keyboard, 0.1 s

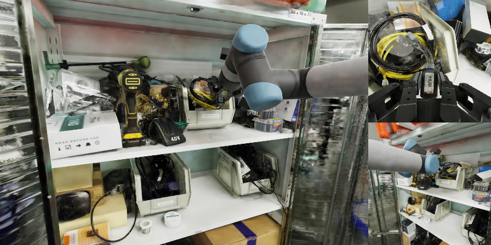R 138 72 763, -6 55 84, 99 17 -4, 27. Camera 535, 0 22 98, 100 -2 0

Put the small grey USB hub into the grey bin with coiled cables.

> w4 x27
